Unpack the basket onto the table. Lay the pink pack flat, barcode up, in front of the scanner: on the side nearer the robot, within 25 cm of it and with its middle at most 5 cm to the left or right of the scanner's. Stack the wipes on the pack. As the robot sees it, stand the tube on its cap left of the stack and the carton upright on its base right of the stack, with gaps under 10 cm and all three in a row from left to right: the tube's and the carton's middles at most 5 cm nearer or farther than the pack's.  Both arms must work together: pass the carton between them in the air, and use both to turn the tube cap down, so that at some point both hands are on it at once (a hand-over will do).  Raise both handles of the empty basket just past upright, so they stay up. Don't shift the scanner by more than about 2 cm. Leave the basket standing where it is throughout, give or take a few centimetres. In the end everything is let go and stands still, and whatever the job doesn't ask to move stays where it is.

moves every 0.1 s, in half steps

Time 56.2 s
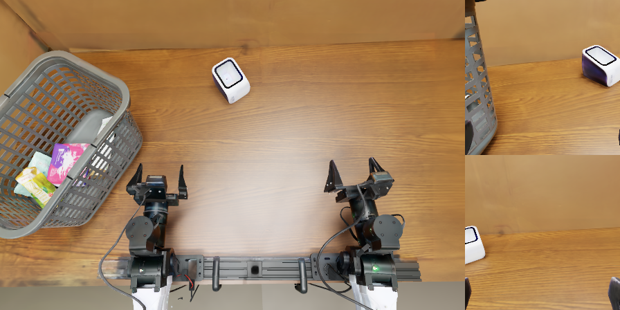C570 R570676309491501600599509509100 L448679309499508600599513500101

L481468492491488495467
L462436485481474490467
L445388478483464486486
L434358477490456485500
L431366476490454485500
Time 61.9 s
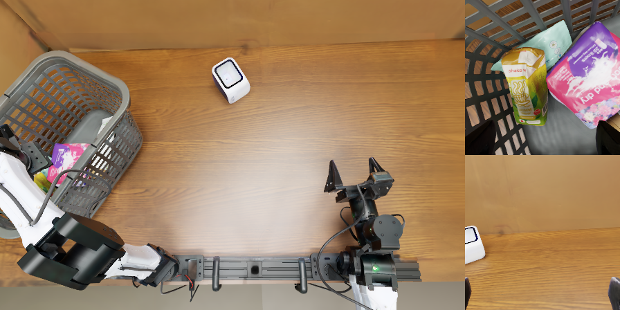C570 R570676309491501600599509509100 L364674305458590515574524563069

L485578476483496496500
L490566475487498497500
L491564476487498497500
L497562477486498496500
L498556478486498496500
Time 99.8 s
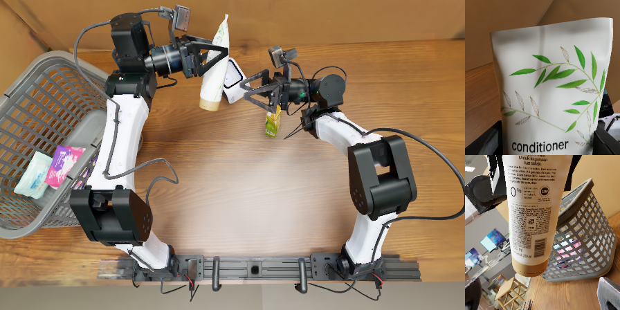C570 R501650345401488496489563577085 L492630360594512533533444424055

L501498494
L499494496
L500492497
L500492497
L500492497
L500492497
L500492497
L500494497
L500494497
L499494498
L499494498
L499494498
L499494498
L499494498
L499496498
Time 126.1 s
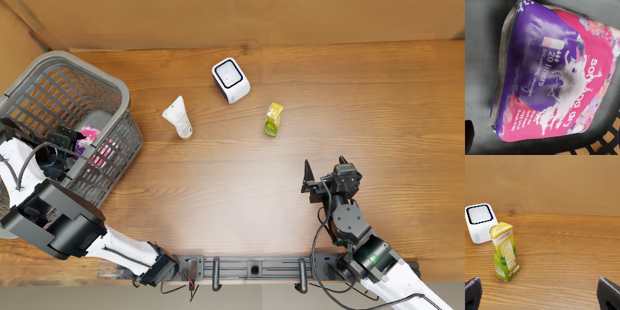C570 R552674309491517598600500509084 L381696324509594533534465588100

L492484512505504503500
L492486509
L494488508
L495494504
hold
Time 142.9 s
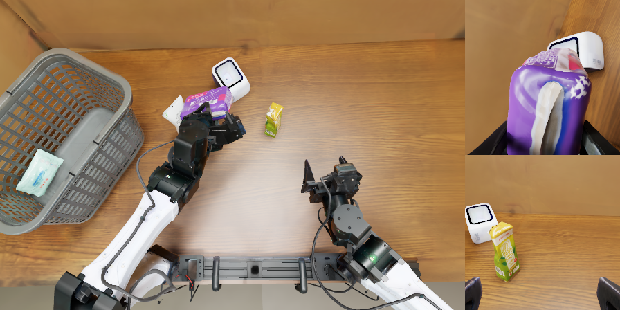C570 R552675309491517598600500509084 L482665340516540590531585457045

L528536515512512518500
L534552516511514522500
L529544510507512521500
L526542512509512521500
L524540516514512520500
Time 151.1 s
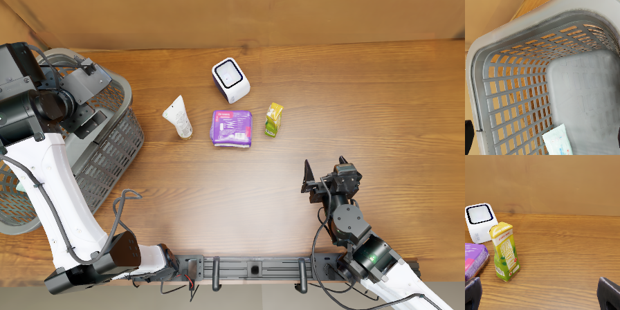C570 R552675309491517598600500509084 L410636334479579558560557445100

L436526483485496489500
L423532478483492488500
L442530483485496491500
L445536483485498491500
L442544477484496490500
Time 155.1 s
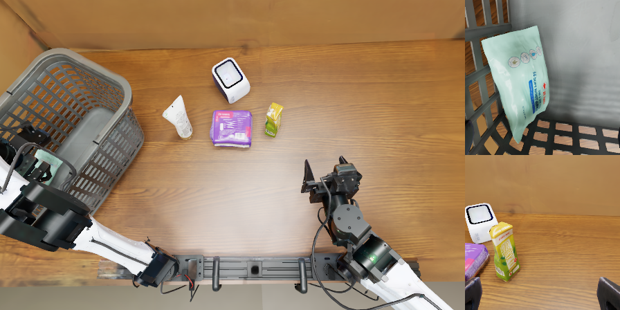C570 R552675309491517598600500509084 L356687310486599509585517451100

hold
L502496499
L502496499
L500496500
L500494500
L500494500
L498494501
L498494501
L498496501
L498496501
L498496501
L498496501
L498496501
L498496501
L498496501
L498496501
L498496501
L492518496
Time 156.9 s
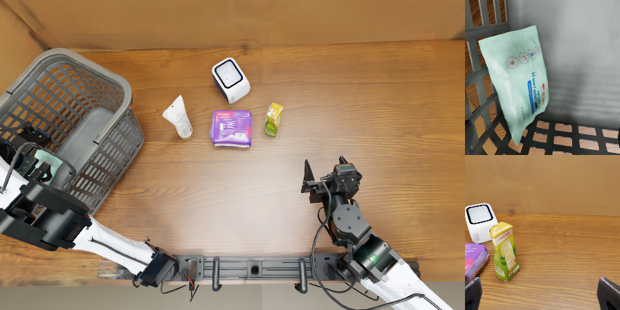C570 R552675309491517598600500509084 L356687310486599508585516450100

L486542493
L487564487
L495578481496502495500
L501568486496502495500
L510558490495502494500
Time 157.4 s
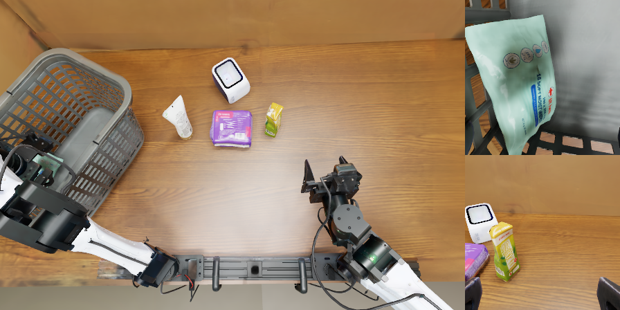C570 R552675309491517598600500509084 L352696309484598510586519452100

L509548495496504495500
L509548495496504495500
L509540495496502495500
L509534495496502495500
L521528488495502494500
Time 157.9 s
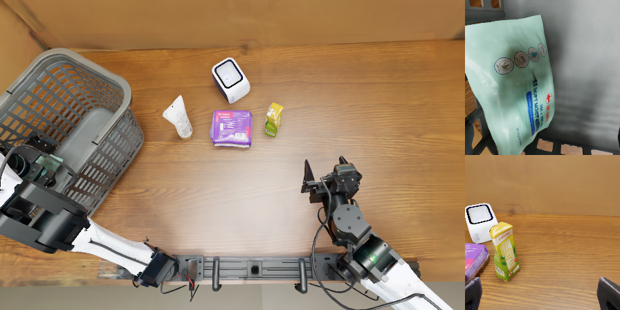C570 R552675309491517598600500509084 L352699309483598510585519452100

L533522480495502494500
L544520474495502494500
L546510475496502495500
L543492477
L540488480
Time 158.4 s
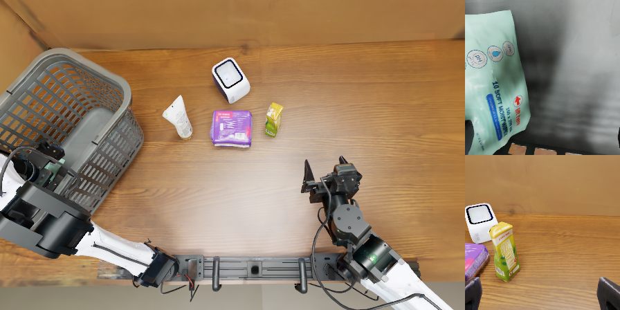C570 R552675309491517598600500509084 L358701305487599508586515451100

L540492480
L543498480
L543504480
L543508480
L542510481
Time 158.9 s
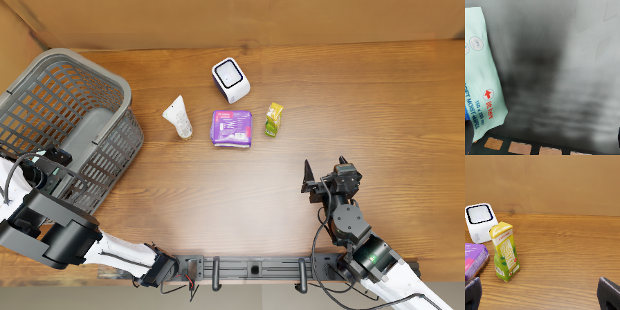C570 R552675309491517598600500509084 L365702301486599508586516451100

L543512483
L537494485
L531478487
L525456492
L521444493
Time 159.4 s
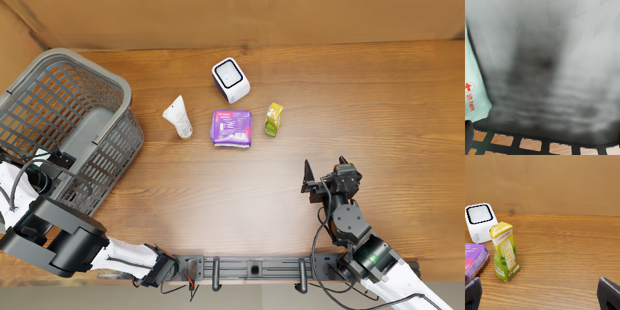C570 R552675309491517598600500509084 L370699297488599507586514451100

L508454501
L499464508504502507500
L501478507504502505500
L502484506
L502486506
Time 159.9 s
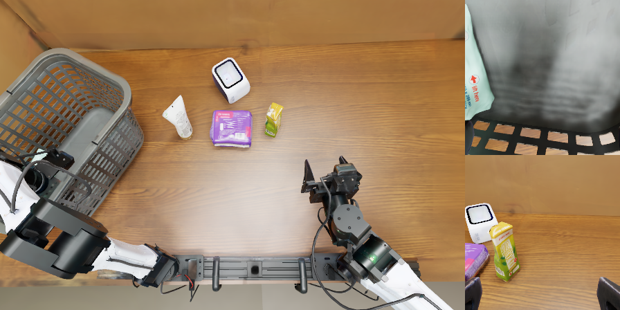C570 R552675309491517598600500509084 L370696297487599507586515451100

L504486507
L502486506
L502488506
L502494506
L504500505
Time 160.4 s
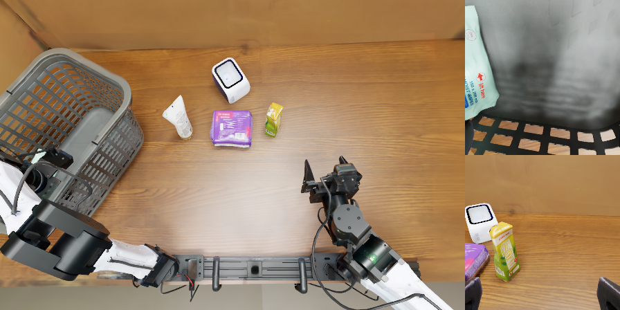C570 R552675309491517598600500509084 L369694297486599509586517451100

L503500503
hold
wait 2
L475502513
L451504525
L436514532
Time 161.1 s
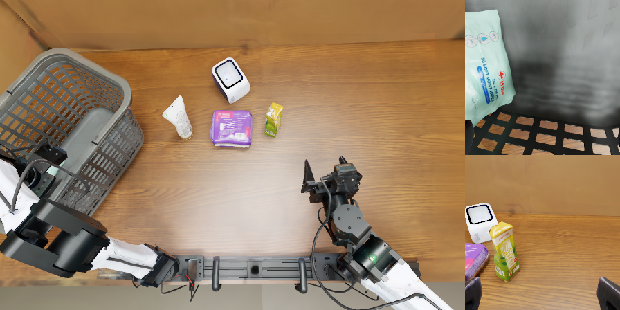C570 R552675309491517598600500509084 L365690301483598511585520451100

L444534526495502494500
L460538515495502494500
L466536512495502494500
L472534510495502494500
L474538509496500493500
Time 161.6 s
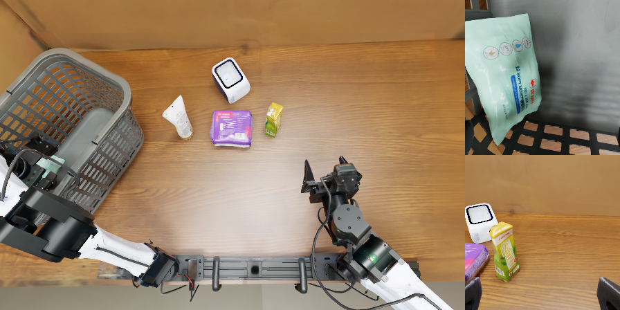C570 R552675309491517598600500509084 L357692306483598510584520450100

L483538501496500493500
L486536501496500493500
L484534500496500493500
L483536501496500493500
L483540501495500494500
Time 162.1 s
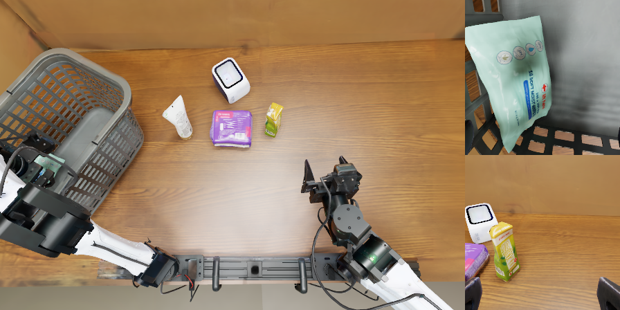C570 R552675309491517598600500509084 L354693308483598511584520450100

L483540501495500494500
L487538497495500494500
L491534495495500494500
L494532492495500494500
L494532492495500494500
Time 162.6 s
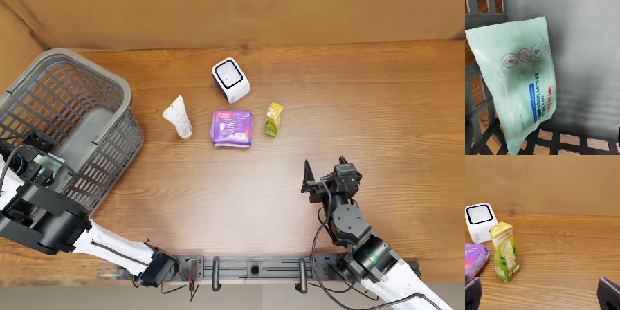C570 R552675309491517598600500509084 L353694309483598511584520450100

L495532491496500493500
L495532491496500493500
L495528491495498494500
L496516493
L496506495
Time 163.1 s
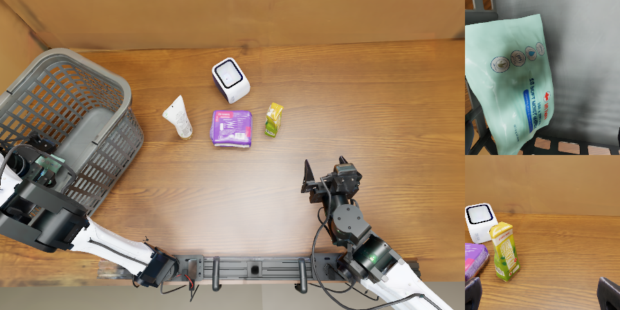C570 R552675309491517598600500509084 L353698308486599509585517449100

L497502497
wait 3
L496506498
L492512499
L493518498
L496524498
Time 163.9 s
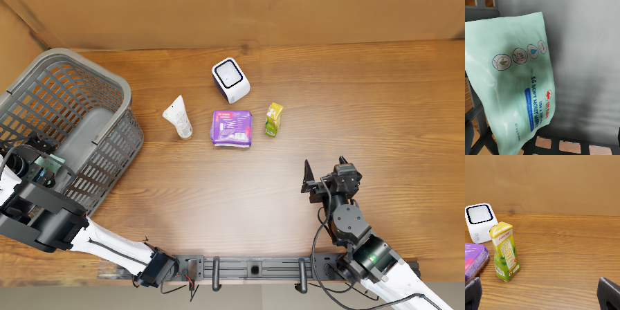C570 R552675309491517598600500509084 L352698308485599509585517450100

L496530498
L499536496
L504536492
L505540491496500495500
L510546490496500493500
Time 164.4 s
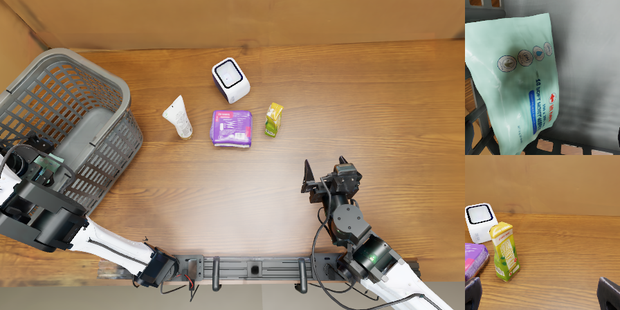C570 R552675309491517598600500509084 L350699309483598510584520450100

L511546488496500493500
L511538488495500494500
L512526493
L511520494
L511520494
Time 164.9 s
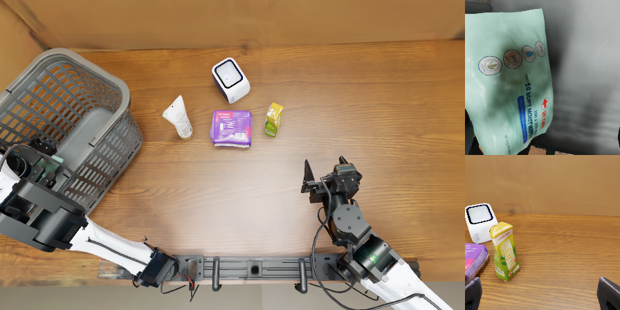C570 R552675309491517598600500509084 L351702308485598509585518450100

L511518494
L509514495
L506506498
hold
hold
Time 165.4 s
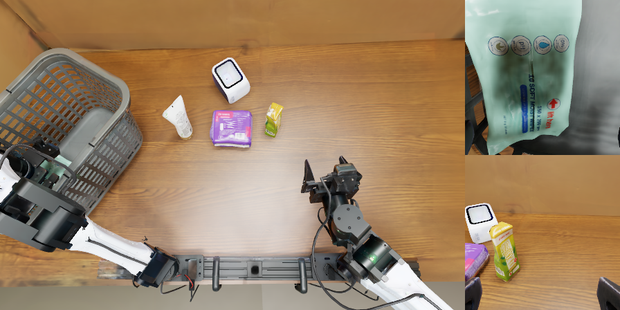C570 R552675309491517598600500509084 L352705308486599508585516450100

hold
hold
hold
L524504501498496488500
L548512502495492475500
L557518503496490470500
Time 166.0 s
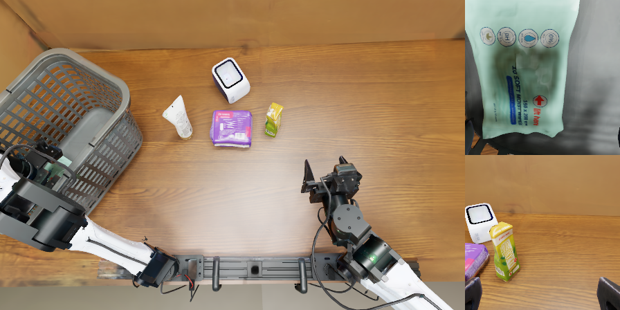C570 R552675309491517598600500509084 L356706305493600504587508451100

L550518510500488472500
L529514520504490483500
L515512524506492492500
L508514519505494496500
L510522515503496495500
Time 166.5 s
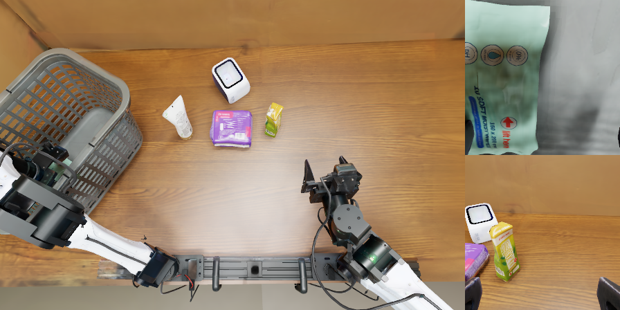C570 R552675309491517598600500509084 L360710305501600503589500454100

L511520514503496495500
L513514513503496495500
L522512505502498493500
L533510499502498493500
L542506494502498493500
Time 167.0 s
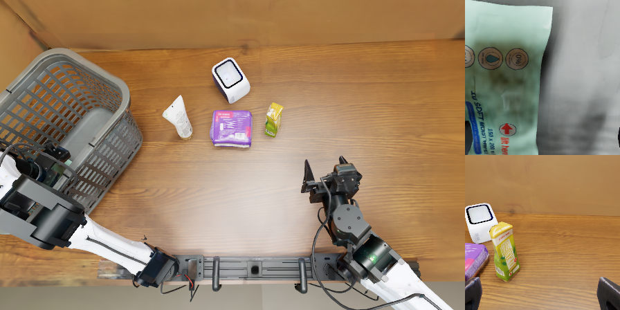C570 R552675309491517598600500509084 L360711305500600504589502454100

L548504489502498493500
L551502486501498492500
L553502485500498490500
L553504485500498490500
L554504487499498493500
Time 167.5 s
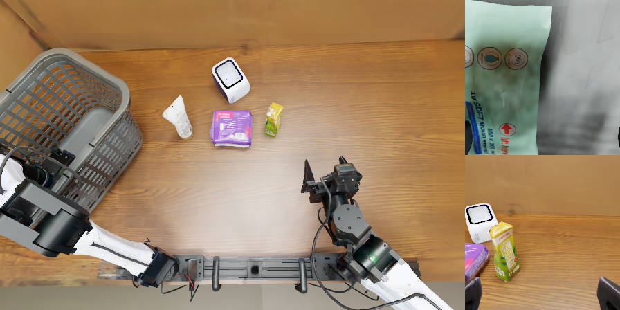C570 R552675309491517598600500509084 L366711302499600505589503454100

L543482493499498493500
L533462499499498493500
L506444513501498494500
L477426529
L450414549508496504500
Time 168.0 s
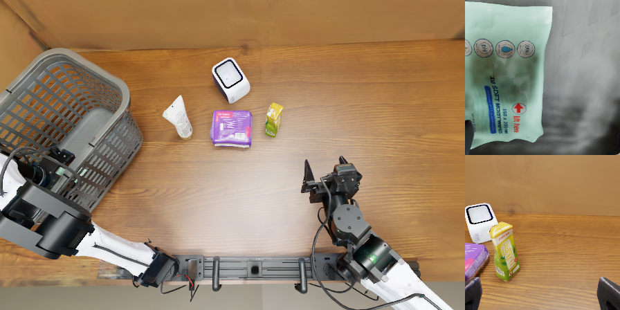C570 R552675309491517598600500509084 L368703301504600501589497454100

L444422551508496504500
L463452541507496502500
L482474528507496502500
L498486517504496499500
L500488516504496499500
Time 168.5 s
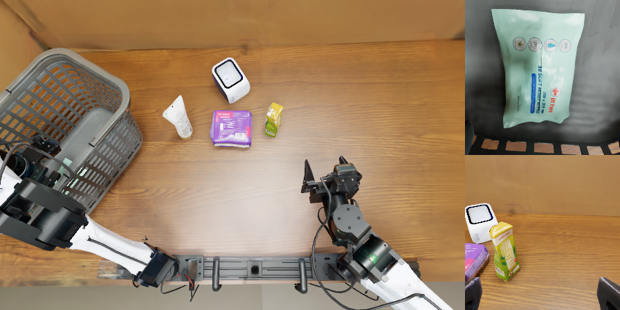C570 R552675309491517598600500509084 L362697305503600502589499454100

L500488516506498501500
L500488516506498501500
L501490514
L502492512
L502496506
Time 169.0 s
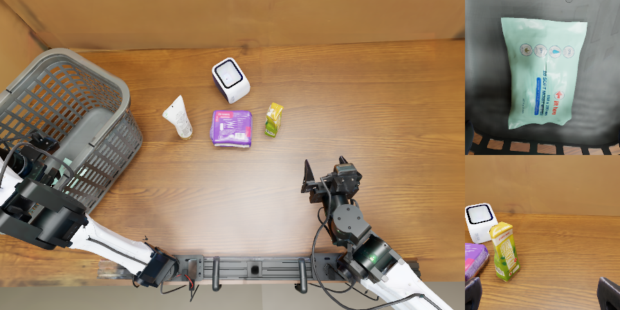C570 R552675309491517598600500509084 L362695306502600504589500455100

hold
hold
hold
L498528501
L500556503500502500500
L506556498
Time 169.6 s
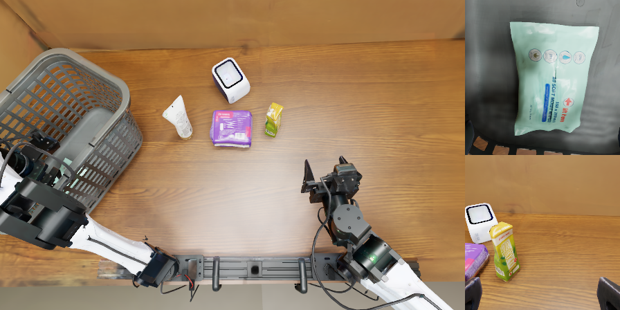C570 R552675309491517598600500509084 L361699308501600506589502455100

L516562492494502492500
L512556495496504495500
L512550495496504495500
L514550491496504495500
L512546493
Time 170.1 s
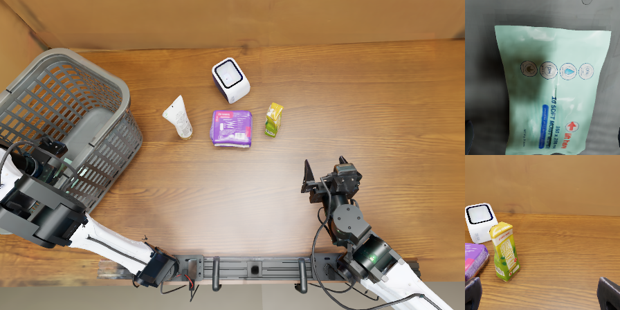C570 R552675309491517598600500509084 L361707308502600506589501455100

L512544493496502495500
L514532491496502495500
L512532493496502495500
L512532493
L512534493
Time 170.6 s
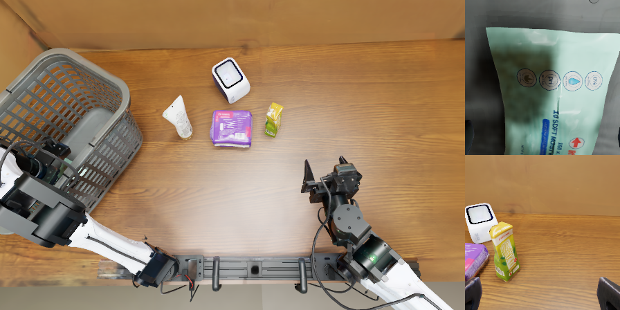C570 R552675309491517598600500509085 L361710308502600506589501455100

L514536491496502495500
L514536491
L514530491
L514524491
L512520493
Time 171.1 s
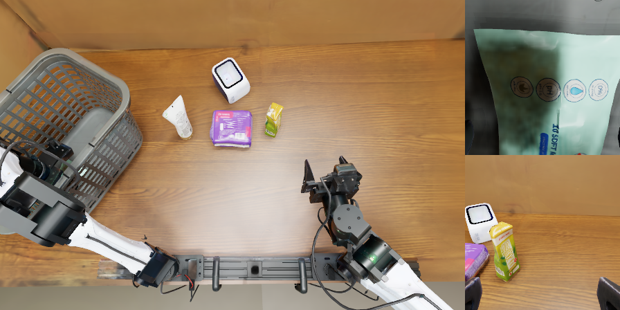C570 R552675309491517598600500509085 L362713308502600505589500455100

L512518493497502497495
L509514492497502497495
L505506496499502498493
L502502499500502500493
L502502499500502500493
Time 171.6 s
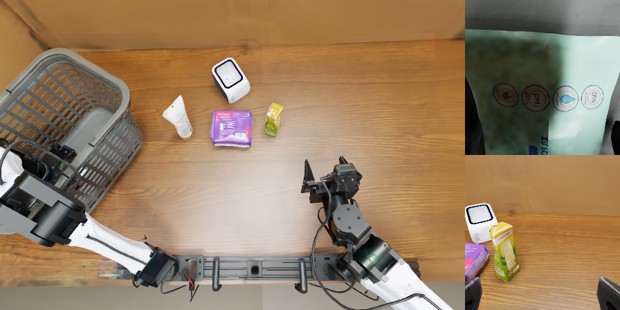C570 R552675309491517598600500509085 L363715307504600504589498455090

L500500500500502500493
L500498500500502500493
L498498501501502502493
L498498501501502502493
L500498500500500500493
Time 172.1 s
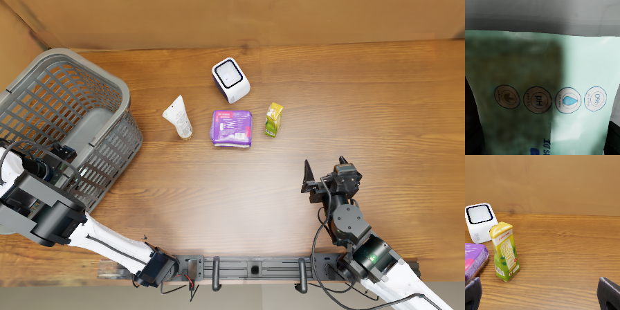C570 R552675309491517598600500509085 L363716307504600504589499454076

L502498499500500500493
L500498500500500500493
L500498500500500500493
L500498500500500500493
L500498500500500500493
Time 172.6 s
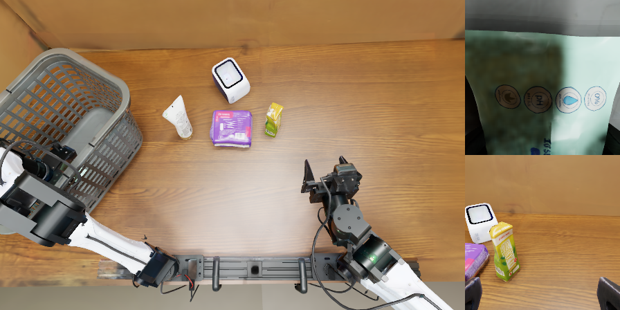C570 R552675309491517598600500509085 L363716307504600504589499454070

L500498500500500500495
L500498500500500500495
L500498500500500500506
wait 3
L498478501
L498458501
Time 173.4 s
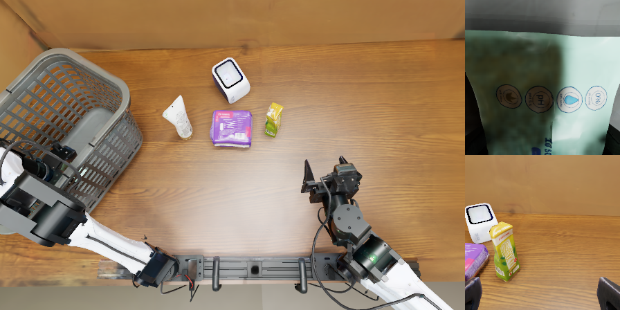C570 R552675309491517598600500509085 L364715307505600503589497454070

L494440502
L483426511505500509500
L492404528515496511500
L505382540524492514500
L519356554534486516500
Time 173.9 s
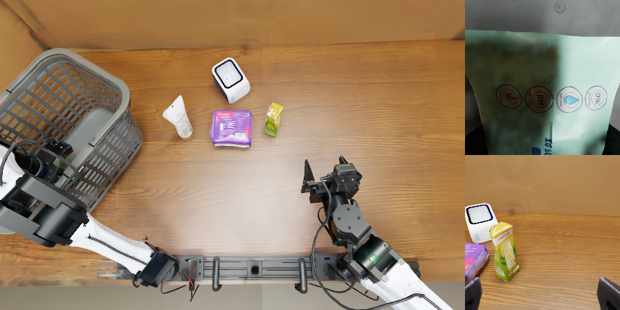C570 R552675309491517598600500509085 L366704309506600505588497453070

L527336564540482517500
L535332564541478515500
L542338564541476512500
L551344559539474509500
L559346555540472508500
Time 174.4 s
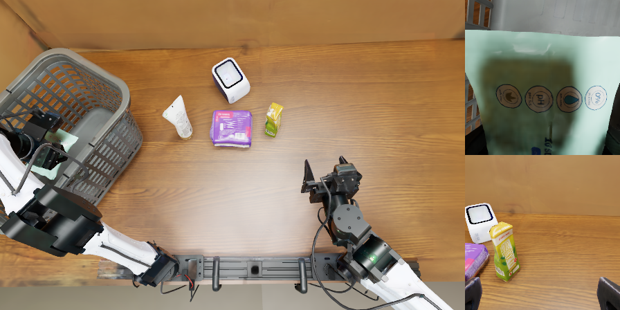C570 R552675309491517598600500509085 L375678320497596526592513462070

L566346552539470507500
L572348547539470504500
L577350543538470502500
L582356536537470498500
L588368528533472496500
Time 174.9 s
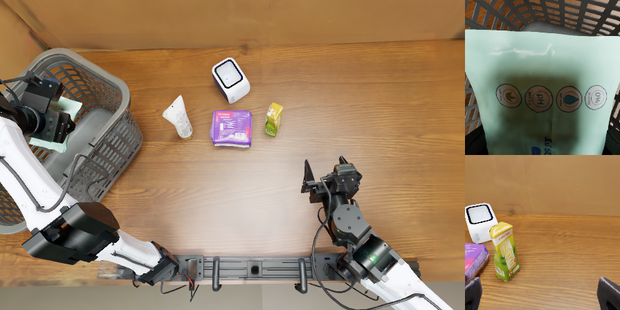C570 R552675309491517598600500509085 L391654330492590544595520477070

L593378522532472495500
L591402513526474494500
L582420505521474493500
L571434498516476494500
L568448498513476494500
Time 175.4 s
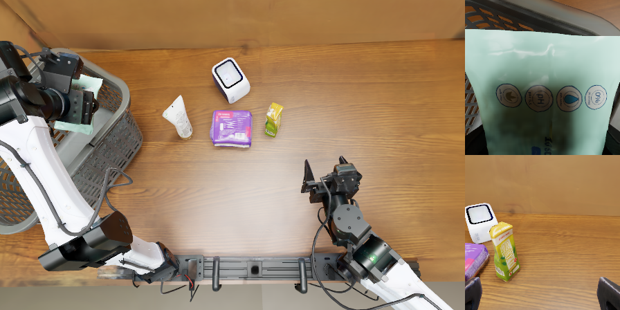C570 R552675309491517598600500509085 L411642335493585552597517485070

L570456497512476495500
L576464494509478495500
L549474490507480496500
L546492490503480495500
L550506492499480493500
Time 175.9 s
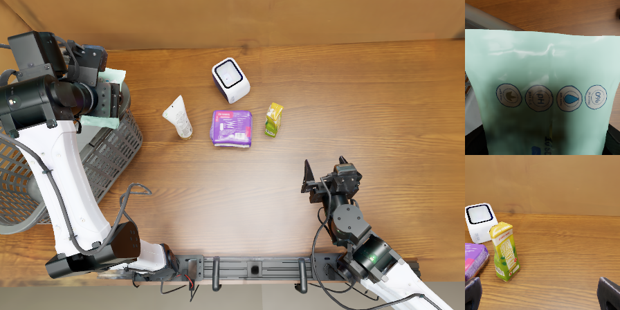C570 R552675309491517598600500509085 L427639336494585553599513490070

L566510498499482493500
L546500499502482496500
L541504500502482496500
L544512503500482497500
L558524504497486497500
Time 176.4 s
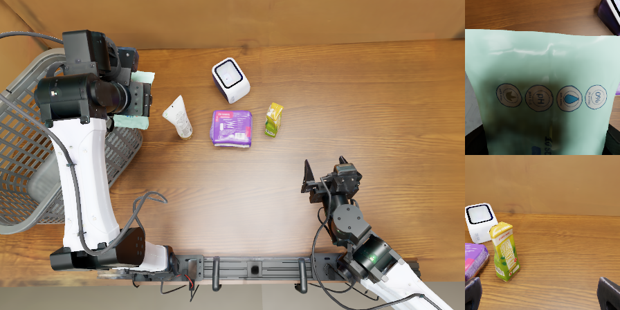C570 R552675309491517598600500509085 L441644337497587549599508491070

L538514502500486497500
L535520505497486497500
L537526511496486498500
L554538515492488496500
L537536516493488498500
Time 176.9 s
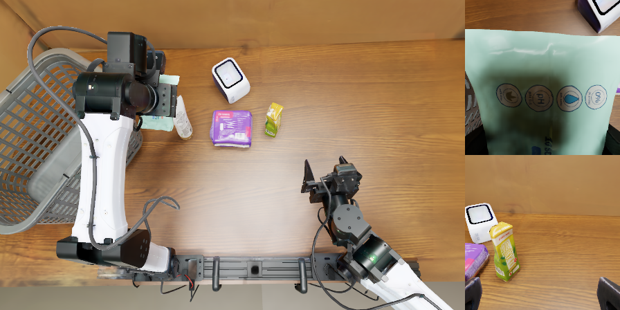C570 R552675309491517598600500509085 L454650339500590544599505491070

L535546518489486499500
L538548518489488499500
L549556522489490499500
L534544516492490499500
L531546516490488500500
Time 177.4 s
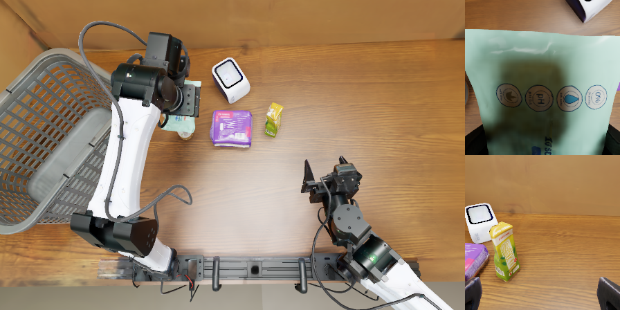C570 R552675309491517598600500509085 L465659341502593536600502491070

L535550518487488500500
L546562521486490499500
L534548519490490500500
L532544520492490499500
L533548522492490499500
